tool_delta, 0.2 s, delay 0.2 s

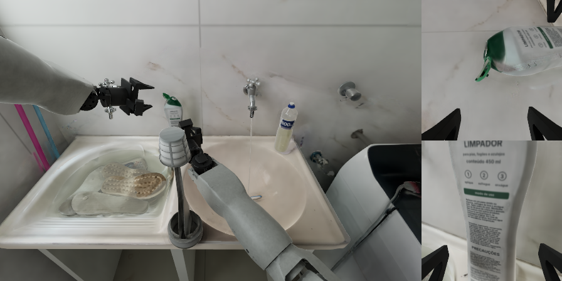R -122 497 637, -46 1 89, 89 1 46, 88. L -214 356 656, 69 35 64, -25 94 -24, 64. Base. Head 0 40. Camera 611, 0 65 76, 100 0 0

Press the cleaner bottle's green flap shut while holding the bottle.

R494507519499499498501 L502507507497499499479 B500500500 E500501
